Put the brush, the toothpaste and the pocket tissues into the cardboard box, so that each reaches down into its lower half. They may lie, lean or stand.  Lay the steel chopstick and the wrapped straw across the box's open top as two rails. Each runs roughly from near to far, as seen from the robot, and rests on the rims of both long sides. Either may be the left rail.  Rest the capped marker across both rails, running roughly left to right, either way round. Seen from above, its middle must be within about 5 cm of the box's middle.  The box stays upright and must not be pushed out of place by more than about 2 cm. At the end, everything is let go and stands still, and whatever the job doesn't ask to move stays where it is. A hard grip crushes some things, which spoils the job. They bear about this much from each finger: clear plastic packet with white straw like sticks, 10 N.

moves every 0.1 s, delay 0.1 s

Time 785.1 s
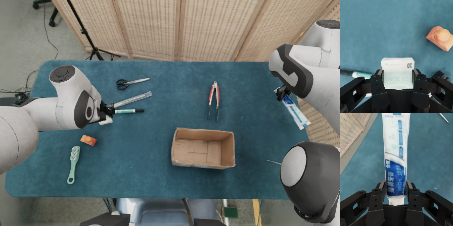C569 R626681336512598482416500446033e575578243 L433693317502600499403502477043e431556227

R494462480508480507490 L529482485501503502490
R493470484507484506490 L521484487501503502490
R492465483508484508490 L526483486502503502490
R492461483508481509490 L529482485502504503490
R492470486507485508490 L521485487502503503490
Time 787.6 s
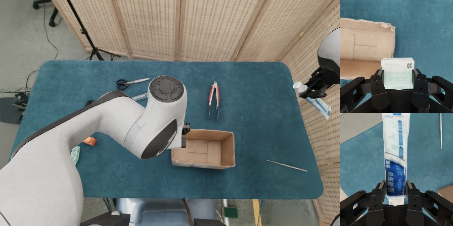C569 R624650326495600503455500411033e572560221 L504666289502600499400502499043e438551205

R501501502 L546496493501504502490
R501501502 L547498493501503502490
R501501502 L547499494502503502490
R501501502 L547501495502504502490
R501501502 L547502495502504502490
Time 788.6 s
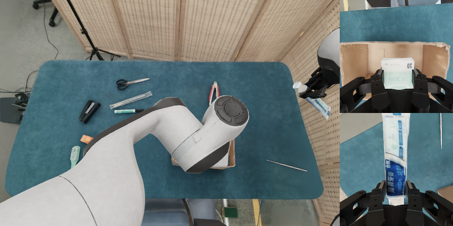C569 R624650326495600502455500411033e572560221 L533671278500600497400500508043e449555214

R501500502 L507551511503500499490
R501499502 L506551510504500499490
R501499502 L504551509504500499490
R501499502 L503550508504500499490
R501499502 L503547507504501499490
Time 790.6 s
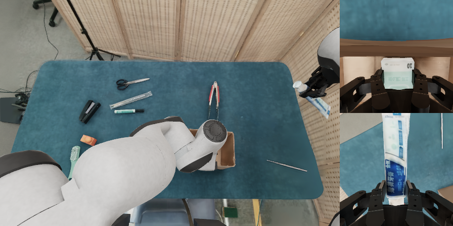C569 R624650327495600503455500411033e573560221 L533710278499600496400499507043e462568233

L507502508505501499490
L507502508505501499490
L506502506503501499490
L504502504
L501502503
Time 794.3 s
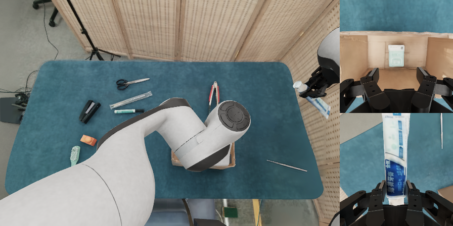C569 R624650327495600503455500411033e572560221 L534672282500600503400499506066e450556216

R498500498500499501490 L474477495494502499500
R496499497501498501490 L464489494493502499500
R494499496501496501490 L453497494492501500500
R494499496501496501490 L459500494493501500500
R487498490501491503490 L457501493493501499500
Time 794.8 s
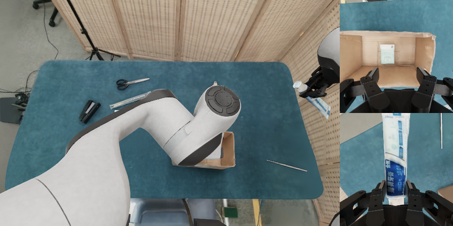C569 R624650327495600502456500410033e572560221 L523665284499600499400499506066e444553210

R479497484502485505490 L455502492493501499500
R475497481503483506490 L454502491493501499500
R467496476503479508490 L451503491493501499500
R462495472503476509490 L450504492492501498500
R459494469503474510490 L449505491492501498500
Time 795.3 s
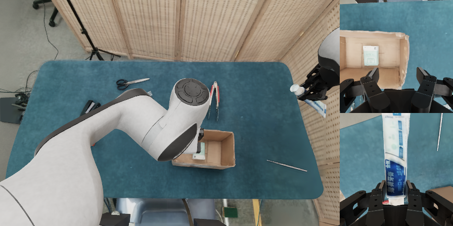C569 R618648323490600501472498404033e570558218 L510666285498600495400498505066e440551207

R458494468503473511490 L449506492492501498500
R459494468503473511490 L450507491493501498500
R459494468503473511490 L451508491493501497500
R460494468502473511490 L452509490493501497500
R460495469502473510490 L452509491493500497500
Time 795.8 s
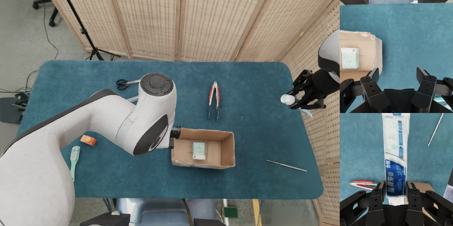C569 R605645313479598496505497400033e566554211 L491669286497599490400497505066e436550205

R460495469502473510490 L453510491493500497500
R460495470501473510490 L454510491493500497500
R460495470500473511490 L455510491492501497500
R460495471500473510490 L455510491493501497500
R459495472499473510490 L455510492493501497500
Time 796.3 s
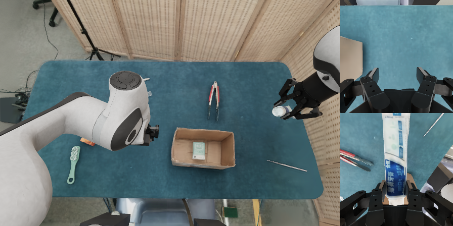C569 R592642302472595485537496407033e562552206 L474673287497599484400497503066e433550204

R459495472499473510490 L454510493493501497500
R459496472498473510490 L454511493493501497500
R460496472498473509490 L454511494493501497500
R462496471497473508490 L454512495494501498500
R463496471497473507490 L453514495494502498500
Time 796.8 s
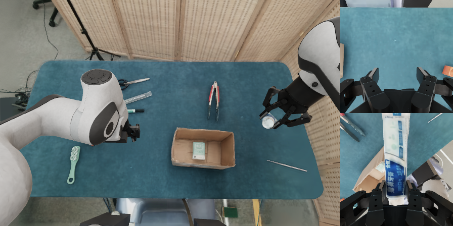C569 R578639293469590470566497425033e558551203 L457677288499598478400499502066e431550205

R464496470496472506490 L453515496493502499490
R465497470496472506490 L453516496493502499490
R465497470495472506490 L454516497493502499492
R466497470495472505490 L454516498493502498500
R467497470495472505490 L454515499493502498500
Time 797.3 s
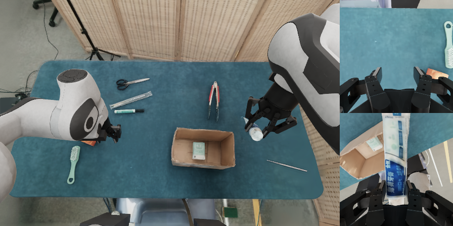C569 R563636282477585452588497453033e554551201 L438682288499596473400499501056e429551209

R467497470494472504490 L454515501493502498500
R468504471494473504490 L453514502493502499500
R469510473494473504490 L453514503492502499500
R477513479496479503490 L463512502493502498500
R486526487497485503490 L463512503493502498500
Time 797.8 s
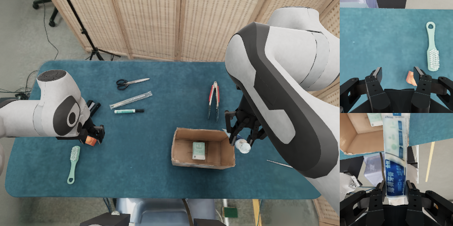C569 R551635274490580441598497480033e551550200 L422686289499595469400499500055e427552214

R494538493499491503490 L461513503493502498500
R499549499500494503490 L456513503493502498500
R500543502501495503490 L466511502494502498500
R499546505501496503490 L470510501494502498500
R498549507501496503490 L474509501494502498500
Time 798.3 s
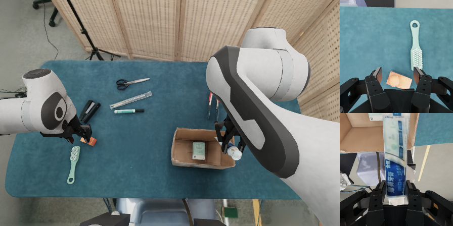C569 R549646271495578437599497489033e551551203 L407690290499593464400499499055e425554222

R498554509502497502490 L473509501494502498500
R498545507502497502490 L478507501495502498500
R497546506501497502490 L480506500495502498500
R497547505502498502490 L483506500495502498500
R497547506502498502490 L484505499496502498500
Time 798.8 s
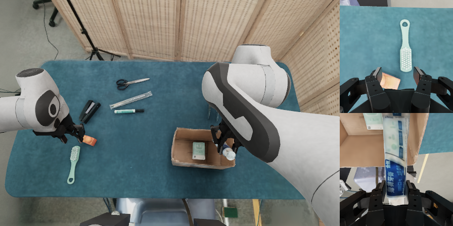C569 R550659273496577437599498490033e553553209 L401692291499592462400498499055e423556226

R497544504 L486505499496502498500
R497539503 L487504499496502497500
R496534503 L488504499496502497500
R496529503 L489503499496502497500
R496525502 L491503499497502498500
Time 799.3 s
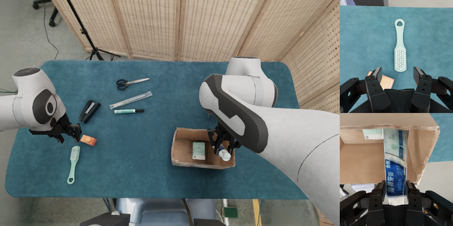C569 R550671274495577437600499491033e555555215 L397693291499592461400498499055e423557228

R497522502 L492503498497502498500
R497521501 L493503498497502498500
R497520501 L493502498497502497500
R497520501 L492502498497502497500
R497519501 L492502498497502497500
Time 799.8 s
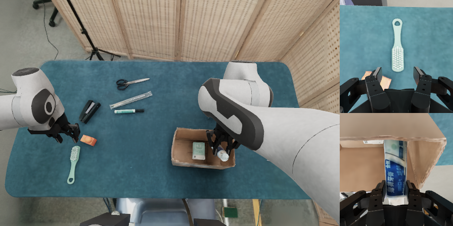C569 R550676274496577437600499491033e556556218 L395694291498592460400498499055e422558230

R497517501 L494502498497501497500
R497514501 L496502498497501497500
R497512501 L497502498497502498500
R497510501 L498502498497502497500
R497510501 L498501498497502497500
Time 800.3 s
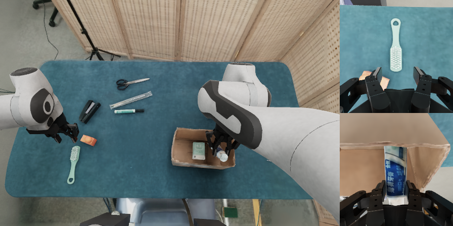C569 R550678274496577437600499491033e556556219 L394694291499591459400498500055e422558230

R497508500 L498501498498501498500
R497506500 L498501499
R498503500
hold
L502500501
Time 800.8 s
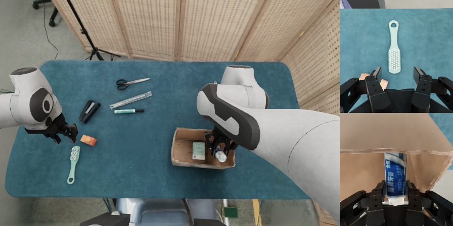C569 R549681274496578438600499492033e556557219 L393694291499590457400499501055e422559231

L503500501
L503500501
L503500500
L502500500
hold
hold
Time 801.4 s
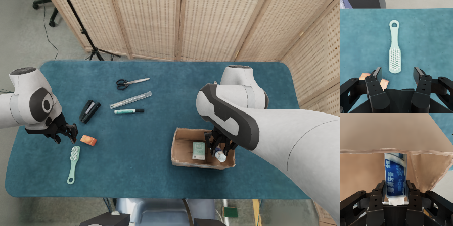C569 R549681274496578438600499492033e556557219 L393694291500591458400500501055e422559231

hold
R500499500500500500515
R500499500500500500515
R500499500500500500515
R500499500500500500508
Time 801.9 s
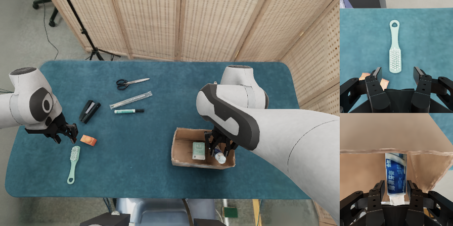C569 R549681274496578438600499492044e556557219 L393694291500591458400500500055e422559231

hold
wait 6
R500494504
R500489508
R501478516
R501468522
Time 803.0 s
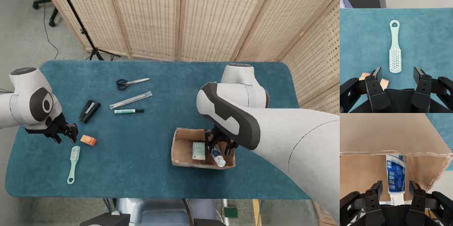C569 R549679276496579439600499492048e556556219 L393694291500591458400500501055e422559231

R502466523
R510465523500505500500
R518466521501509500500
R517475513501509500500
R525484504502514500500
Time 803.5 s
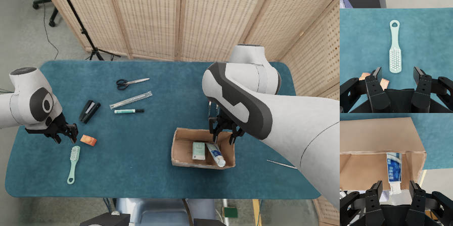C569 R553667286493581442599499487048e557556218 L393694291500591458400500501055e422559231

R530493495504519500500
R536499489505523499500
R541504486507526498500
R541509485508526496500
R539512484509527496500
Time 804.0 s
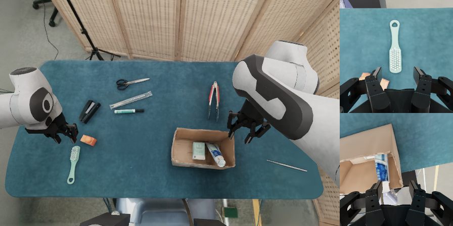C569 R565665285482584449594500465048e559554213 L393694291500591458400500501055e422559231

R536514484509526495500
R535516484509526494500
R534518485508526494500
R534519485508527494500
R534521486508527493500
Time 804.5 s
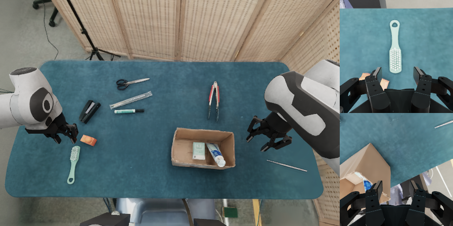C569 R581669281474590466578499438048e560552206 L393694291500591458400500501055e422559231

R535522486507527493500
R534523486507527492500 Le494500498
R533524487506527492500 Le494500498
R533525487506526492500 L500504496
R533525487505526492500 L498508491
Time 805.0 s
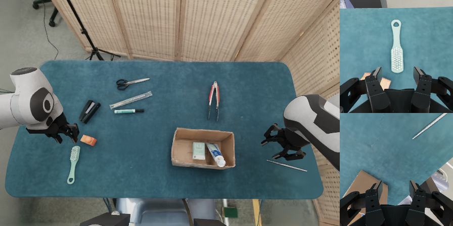C569 R597677277474595482554499416048e562551202 L394695291501591458400501501055e421559231

R534525487504526492500 L499518484
R534526488504527492500 L500527479
R535527489503527492482 L500531478
R535529490503527491482 L499532479
R536530490502526491486 L498530484
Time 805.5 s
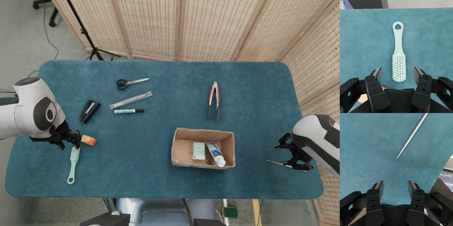C569 R611685273481598495524500403039e564552201 L395701284502591458400502500055e420559231

R537531490501526491500 L496528489
R536530489499525492500 L496525493
R533528490499522492500 L495521496
R528524491498518493500 L495518498
R524521492498515494500 L495515499
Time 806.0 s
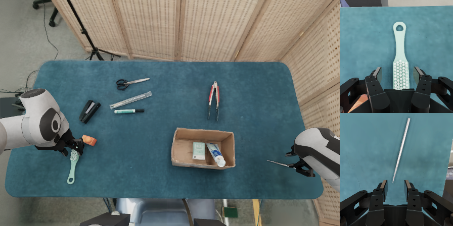C569 R625694270492600502491501400030e569553205 L396709279502591458400502500055e420560234

R520518493498512495500 L495513500
R517516495498510495500 L495511500
R515514496498508496500 L495510501e491506507
R514513496498507496500 L495510501e491505507
R512512497498506497500 L494509501
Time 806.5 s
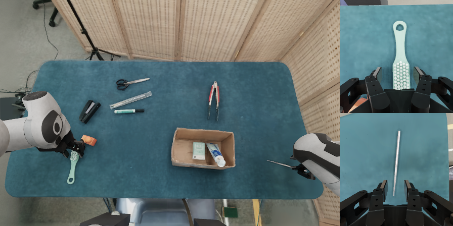C569 R629697268496600502480501402030e572555208 L396710279502591458400502500055e419561235

R512511497498506497500 L494509501
R512511498498506497500 L495508502
R513511498498505497500 L496508502
R511510499498503497500 L496508503
R508509500499502498500 L495508502
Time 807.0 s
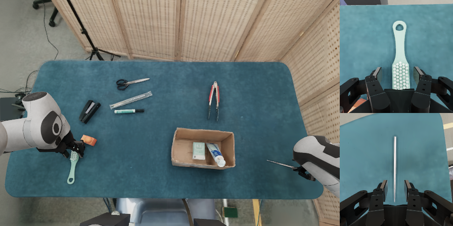C569 R632699267498600501473501404030e573555209 L396711278502591458400502500055e418561235

R506508501 L496507502
R505507501 L497505502
R505506501 L498502503
R505506501 L498500503
R504506501 L498499504
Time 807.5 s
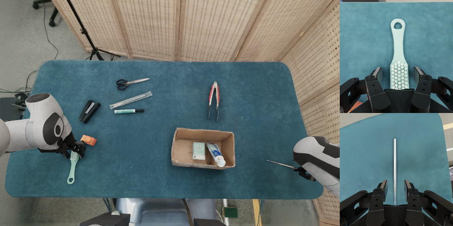C569 R633699267499600501472501404030e574556209 L395713278500591458400500501055e418562236

R503505501 L499498503
R501503501
hold
hold
L501500498
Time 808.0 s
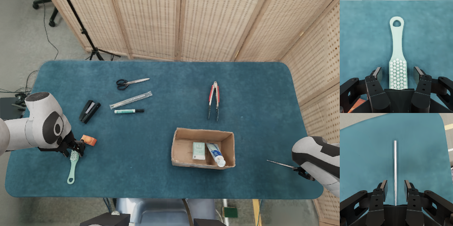C569 R634701267500600500472500404030e575557211 L395713279500591458400500501055e417562236

L501500498
L500499498
hold
hold
hold
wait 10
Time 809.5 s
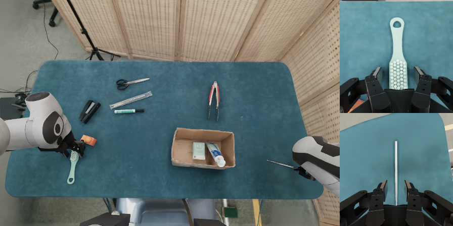C569 R634701267500600500472500404030e575556211 L395713279500591458400500500055e417562236

hold
L500500500500499500460
L500500500500499500460
L500500500500499500460
L501500500500499500460
L501500500500499500466
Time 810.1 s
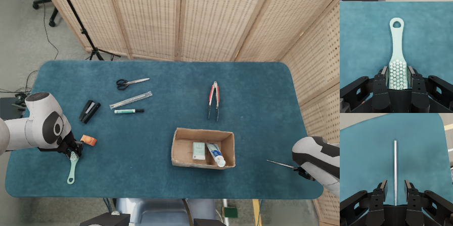C569 R634701267500600500472500404030e575556211 L394713279500591458400500500032e417562236

L501500500500499500470
L501500500500499500470
L501500500500500500470
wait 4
L501485500
L501470500
L501471501
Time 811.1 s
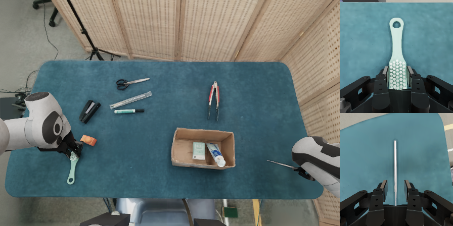C569 R634701267500600500472500404030e574556211 L394711279500590457400500500030e418561234

L507463502502500500490
L513460501504500500490
L518459500504501500490
L530462499506501500490
L539467498508501499490
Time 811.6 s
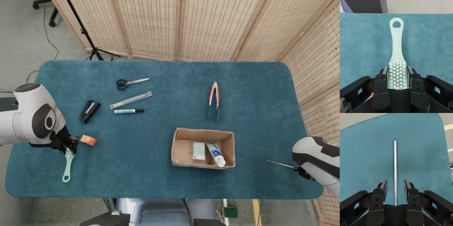C569 R634701267500600500472500404030e574556211 L396699281500591459400499500030e420556226

L545472497509500499490
L549476496510500499490
L549478496510500499490
L548480498511500499490
L547481499512500499490
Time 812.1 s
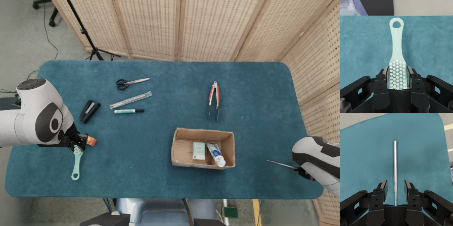C569 R634701267500600500472500404030e575556211 L413687282499595468400500501030e425551211

L547481500513500499490
L546482500512500499490
L546481500512500499490
L546481501513500499490
L544482501513500499490
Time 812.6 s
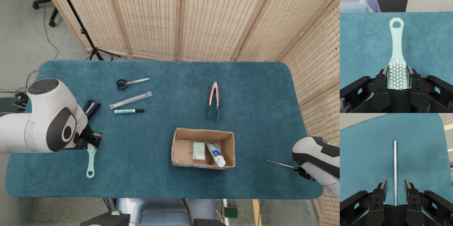C569 R634701267500600500472500404030e575556211 L429679283499598480400500502030e428549198

L545482501513500499490
L545482501512500499490
L544482501512500499490
L544482502512500499490
L544482502512500499490
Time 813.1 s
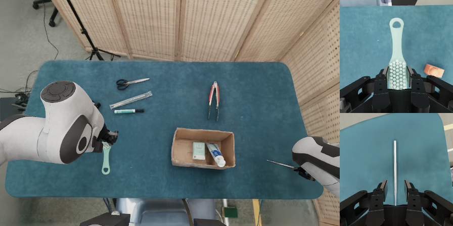C569 R634701267500600500472500404030e575556211 L444672284499600491400499503030e429549189

L543483502512500499490
L544483502512500499490
L544483502512500498490
L543483502512500498490
L543483502512500498490
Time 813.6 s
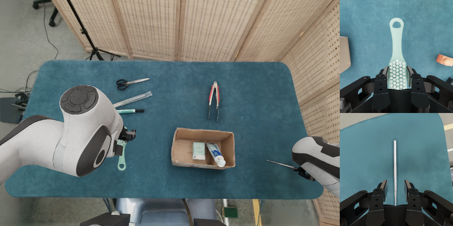C569 R634701267500600500472500404030e575556211 L460665286499600503400499504030e430550181

L544482503512500498490
L544482504511500498490
L545480505511501498490
L546479507511501498490
L545479507511501498490
